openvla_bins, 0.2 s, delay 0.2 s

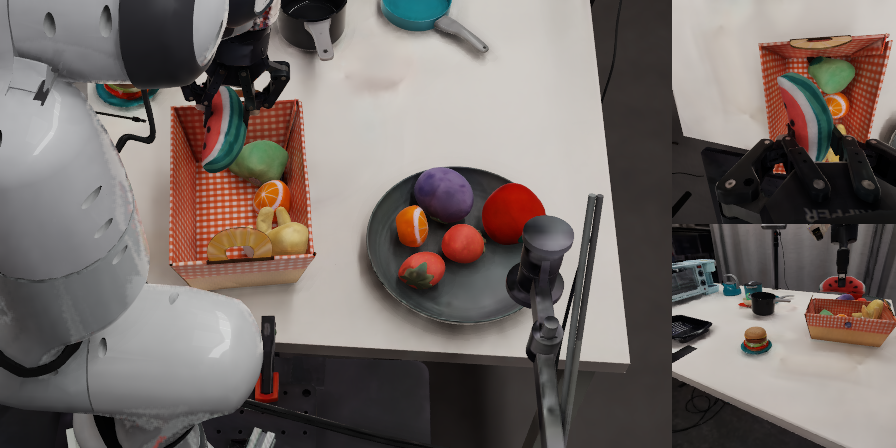R -137 -132 1234, -18 65 74, 98 8 17, 43. Camera 1107, 0 -58 -81

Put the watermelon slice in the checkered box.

126 140 143 128 128 128 10
